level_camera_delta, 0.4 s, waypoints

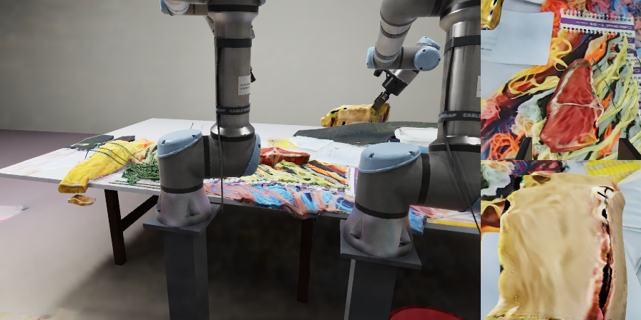R 514 216 1273, -49 83 25, 44 -1 90, 36. L 40 82 1226, 49 86 -14, -26 -1 -97, 71. Camera 425, 0 31 95, 100 0 0

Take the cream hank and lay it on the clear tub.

R664537455503509503464 L500500500500500500501
